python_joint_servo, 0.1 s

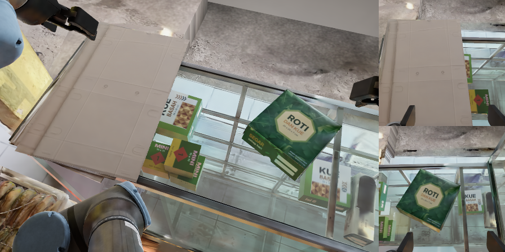R joints -41 -54 -110 -86 70 45, 372 -226 411, 47 1 -88, 0 -100 -1, 88. L joints -44 -53 -111 -86 70 41, 370 369 411, 47 0 -88, 2 -100 1, 87. Camera 5 -2 811, 49 17 -86, 32 -95 0
right.servo_j([-0.722, -0.945, -1.927, -1.499, 1.221, 0.786])
right.gripper.move(0.088)
left.servo_j([-0.765, -0.924, -1.933, -1.505, 1.227, 0.722])
left.gripper.move(0.087)

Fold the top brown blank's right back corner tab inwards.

left.servo_j([-0.766, -0.969, -1.926, -1.484, 1.237, 0.723])
